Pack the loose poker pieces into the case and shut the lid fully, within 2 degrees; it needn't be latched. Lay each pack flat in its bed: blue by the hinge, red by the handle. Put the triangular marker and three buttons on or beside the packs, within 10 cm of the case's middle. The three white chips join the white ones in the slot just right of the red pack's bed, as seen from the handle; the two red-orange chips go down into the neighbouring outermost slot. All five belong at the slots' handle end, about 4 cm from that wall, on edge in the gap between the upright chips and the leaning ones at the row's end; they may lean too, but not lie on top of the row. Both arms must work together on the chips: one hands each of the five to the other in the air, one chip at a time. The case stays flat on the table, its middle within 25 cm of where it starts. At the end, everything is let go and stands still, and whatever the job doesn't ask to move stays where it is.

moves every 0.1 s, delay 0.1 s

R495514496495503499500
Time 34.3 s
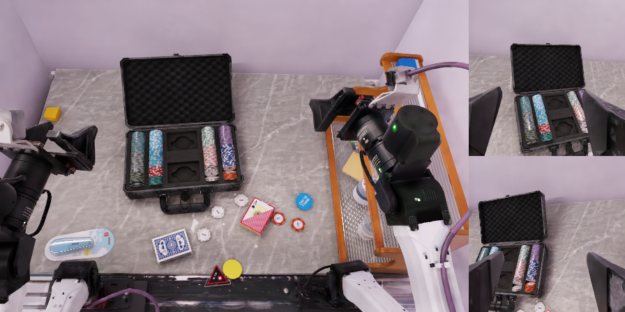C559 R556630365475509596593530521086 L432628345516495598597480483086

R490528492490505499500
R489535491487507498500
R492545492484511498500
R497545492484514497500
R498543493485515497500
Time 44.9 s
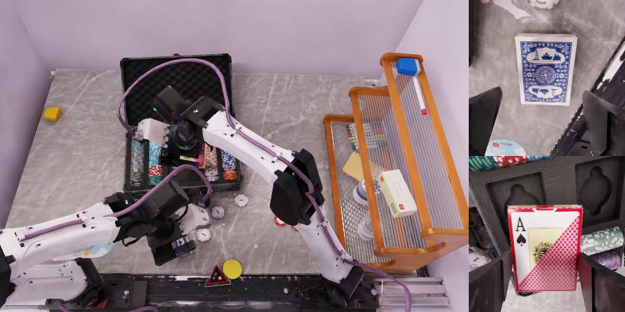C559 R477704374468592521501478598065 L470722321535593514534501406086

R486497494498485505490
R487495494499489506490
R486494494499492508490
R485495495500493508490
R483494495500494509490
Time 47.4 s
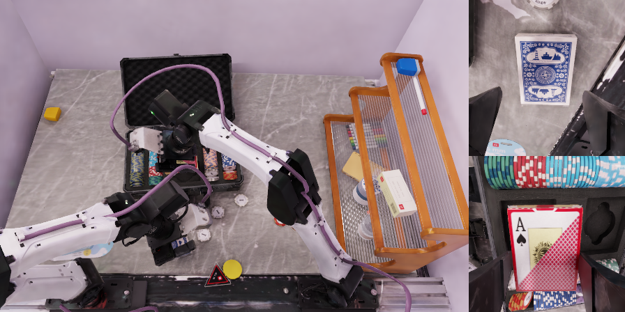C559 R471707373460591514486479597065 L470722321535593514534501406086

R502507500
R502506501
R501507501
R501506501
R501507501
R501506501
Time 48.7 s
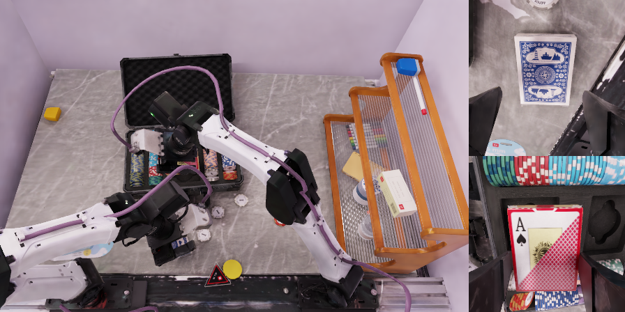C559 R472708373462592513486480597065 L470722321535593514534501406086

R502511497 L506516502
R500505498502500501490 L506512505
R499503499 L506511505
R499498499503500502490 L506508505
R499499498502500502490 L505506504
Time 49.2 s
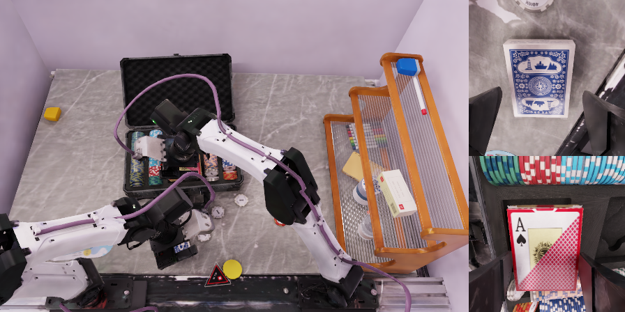C559 R474715372465593512486482597065 L471728320534593512532501405086

R499501498 L505503504
R500504497 L504503503
R500506497 L503503503
R500506497 L502503502
R500505497 L502502502
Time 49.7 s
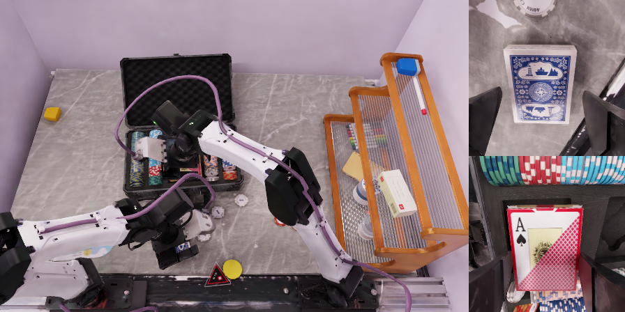C559 R474715372464592513486481597065 L472729320535593513533501405086

R500505497 L502501502
R500505497 L502501502
R500505497 L502501502
R500505497 L502501502
R500504497 L501501501
R500504497
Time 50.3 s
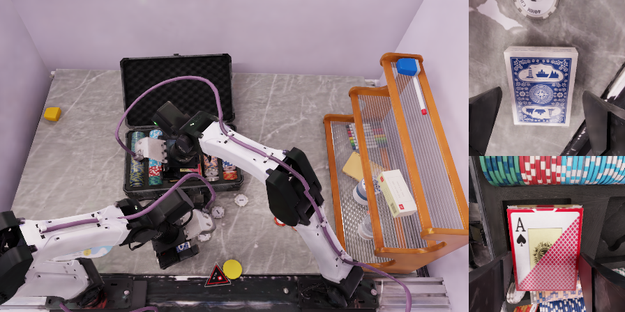C559 R474715372463592514486480597065 L472730321535593514533501406086

R500504497
R500504497
R500504497
R497504493 L500501500
R494505490 L500502500
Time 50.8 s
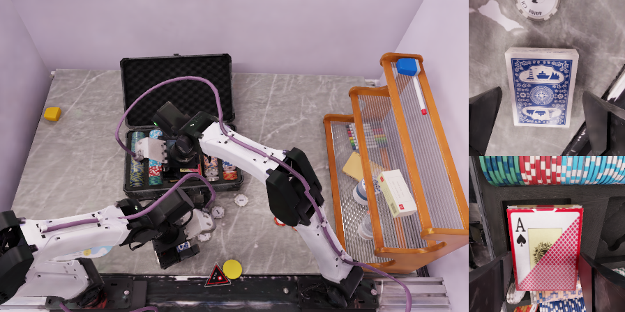C559 R474715372463592514486479597065 L472730321535593514534501406086

R492505487 L500502500500501500465
R490505484 L500502500500501500465
R492505486495500500490 L500501500500501500474
R494506489491501500490 L500501500500501500486
R495508490486501501490 L500501500500501500486
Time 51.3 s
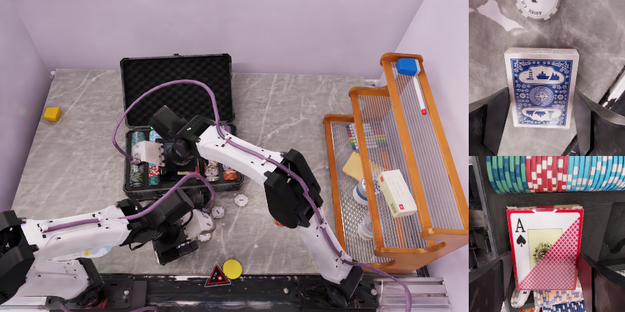C559 R472716370464592516486478597065 L472730321535593514534501406065

R495509491483501501490 L500501500499501500486
R495511491481501503490 L500494500
R494513489480501505490 L500487499
R495514490483500508490 L500480499
R496515491486500510490 L500474499
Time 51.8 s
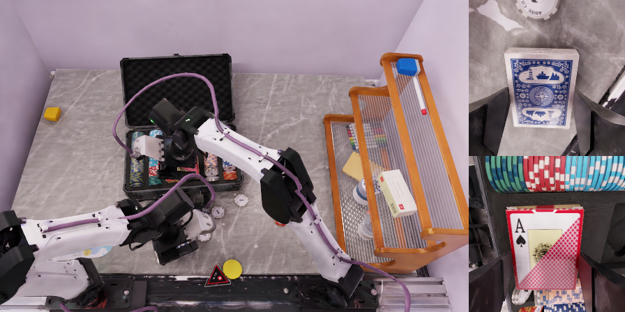C559 R472715371465593508487487598065 L472730321535593514534501406065

R497514492488499509490 L502468500
R498510494490499509490 L504465501
R498508494491499506519 L503465502
R498509494492499505519 L502467501
R498508494493499504516 L501468502
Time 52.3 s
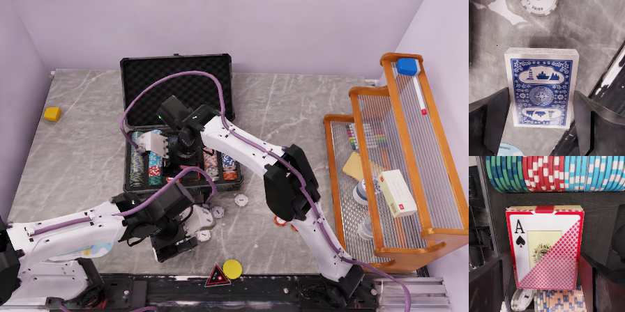C559 R473717371458591502488493599067 L472724321534593513534501406065

R499506495494500502500 L500469503
R500505495495500501500 L500469503
R501505496495500501500 L500469504501501498490
R505491496496502501500 L500470504
R509476496497503500500 L500471505
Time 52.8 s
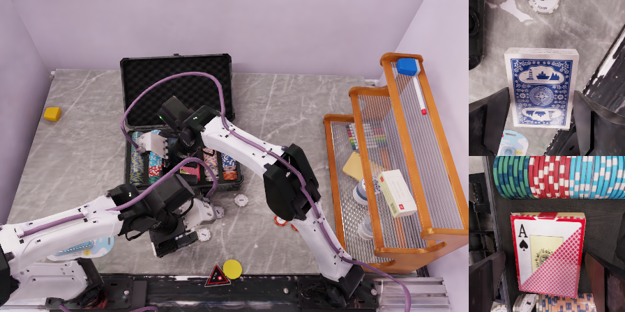C559 R471717370455589498487496599083 L472716322533593513534501406065

R510473497498503499500 L500475505
R519465495499507500500 L500476506501502498490
R525458496501511502500 L500476508501503499490
R538460493501516503500 L500476509501503499490
R546462494503519504500 L501477510
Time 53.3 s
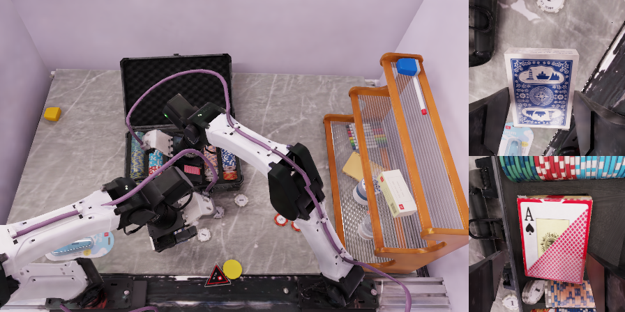C559 R475716368457590496492500600083 L472711323533594514533502406065

R542469494503518503500 L500482507
R540478497504519503500 L500483506
R536484502506520504500 L500482506
R537488502506520503500 L501481507
R540485504507521504495 L501481512501503499490
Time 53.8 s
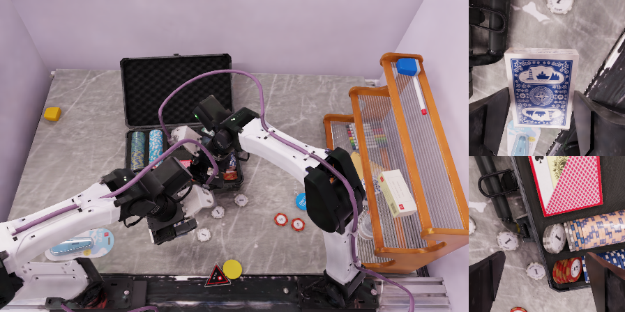C559 R494710363455589504514503599083 L471707327532594514533503406065

R539481507509522505495 L500482515501503499490
R537483506509521504500 L500484517501504500490
R539484505508521503500 L500484518501504500490
R540486505508522503500 L500483519501504500490
R539488504507521503500 L500483518501504499490
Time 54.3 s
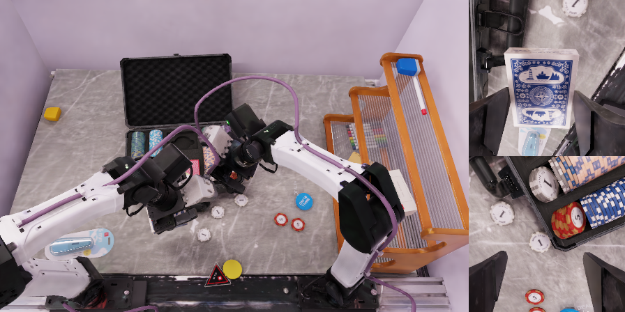C559 R508709361455588516535501594079 L471705332531594515532505405065

R541489503507521502500 L500484527502505500490
R539488504507520502500 L499486535502506501490
R541489503507520502500 L499488544502507501490
R542490502506521502495 L498489547503507501490
R543491502506521502495 L498489547503508501490
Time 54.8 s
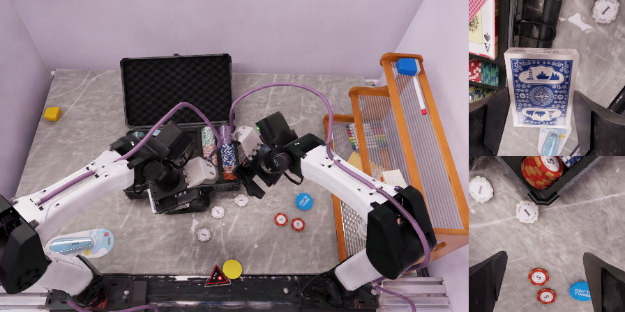C559 R526708359459586529558500582078 L471703345528595516529507405065

R543492502506520501500 L499488546504509501490
R530493503506515500500 L500487532503508500490
R531493502505515500500 L499488532503508501490
R533494502505516500500 L499488534503507501490
R542495500505519500500 L499487544503507502490
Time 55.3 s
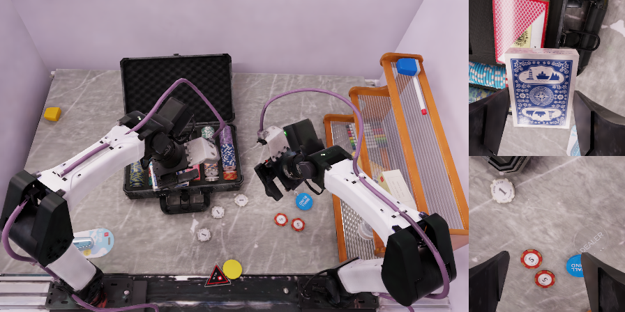C559 R539707358463585538573500569074 L470703360525595517523511403065

R533494501505515500500 L498489534502505501490
R529496501505513499500 L496490533502506502490
R528500500504513499500 L494489533502506502490
R535505498503515499500 L495487543503506502490
R528502500503512499500 L494489534503505502490
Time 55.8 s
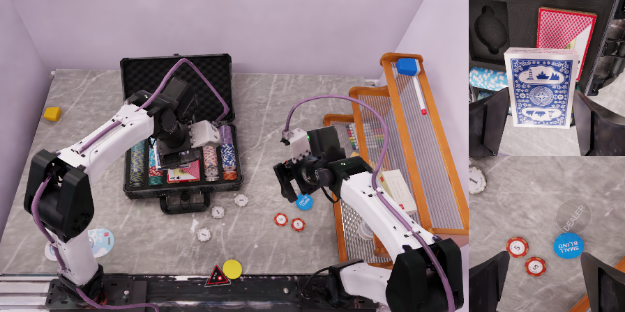C559 R551708356469584546584501555074 L471703375524595518518514403065

R520506503504509499500 L493490532502505502490
R514513504504506499500 L493489532502506503490
R514523503504507499500 L494487542503506503490
R512515504504506499500 L493489532503505503490
R506516508506504499500 L492494523501504503490
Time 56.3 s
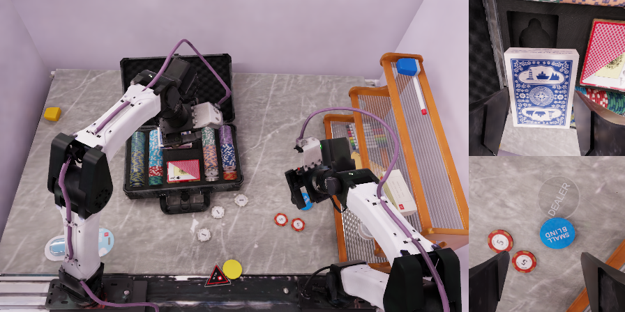C559 R558715353474585547589501546074 L471703391523595521513518403065

R503516512507502499500 L492496515500504504490
R503522511506502499500 L494494518501503503490
R503523510504502499500 L493495518502503503490
R502513511505502499500 L491494512501502502490
R502503512506502499500 L493496506
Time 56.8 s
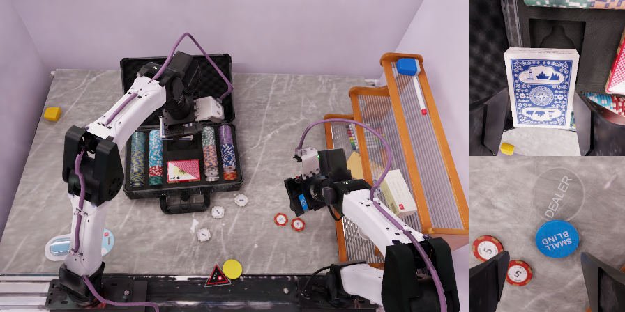C559 R559725353475584547589501545074 L471706398521596520509519402065

R502497512506502499500 L495497503
R502496510505502499500 L496499502
R503497507504502498500 L497502501
R503498504502502498500 L497504500
R503499502 L498503501
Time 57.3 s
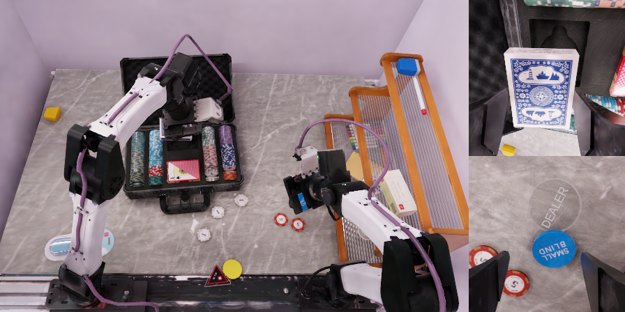C559 R559725356474582551589500545074 L470708398520596519508518402065

R502500500 L499501502
L500498503503501500490
L499496502
L499494501
L499492501
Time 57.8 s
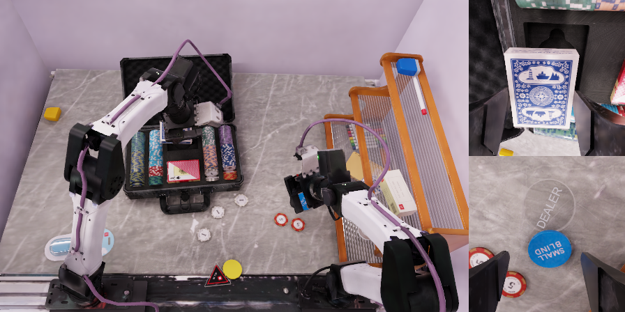C559 R560725356476582552590498543074 L470712398520596519508518402065

L499490501
L499490501
L499490501
L500490501
L500490500
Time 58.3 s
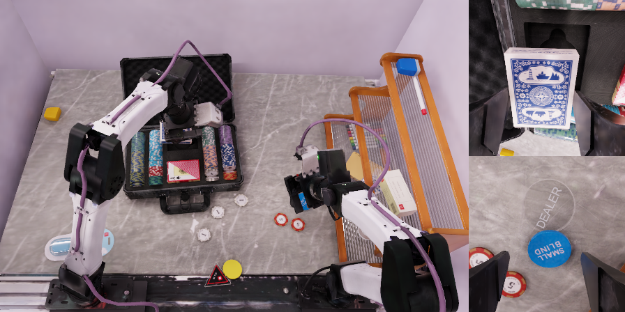C559 R560725356477582552590498543074 L470712399520596519508518402065

L500490500
L500491500
L500491500
L500492500
L500494500
L500497500
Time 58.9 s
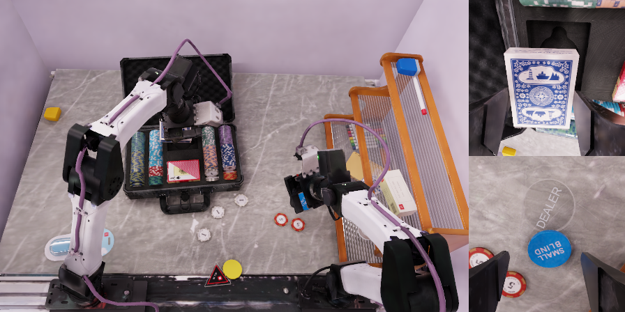C559 R560725356477582552590498543074 L470710399520596521507520402065

hold
hold
hold
hold
hold
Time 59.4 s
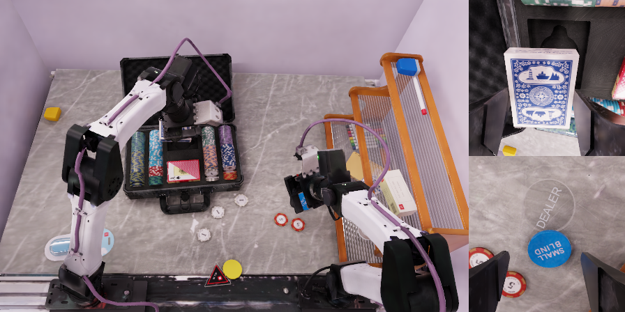C559 R560725356477582552590498543074 L470709399520596521507520402065

hold
R502508501 L502506500
R503515501500499500500 L504510499
R504519501 L505512499
R503518502 L505517499
R501511505 L506520498
R499506508503497501500 L506522496
R499503507503497501500 L504518497
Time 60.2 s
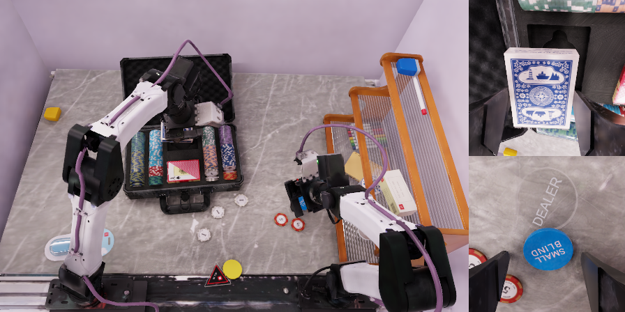C559 R561730355477583551591499542074 L471711399520595522506521402065

R499505505502497501500 L503518498
R499505503 L503518498
R498506502 L503520498
R498507502 L504522496
R498506502 L504520497
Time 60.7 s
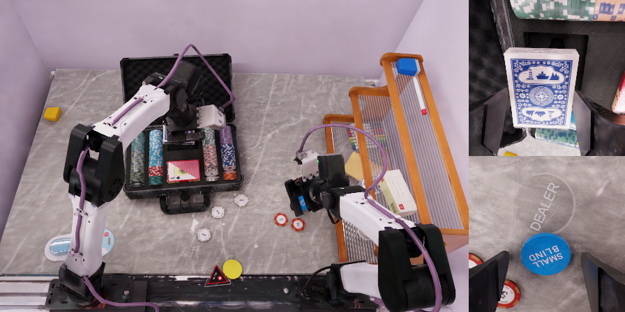C559 R561730356477582552590498543074 L472713399521595522505521402065

R498505502 L502517497
R498504502 L501515498499497500490
R498504502 L500515498498497500490
R499504502 L500515497498497500490
R499503501 L500514497498497500490
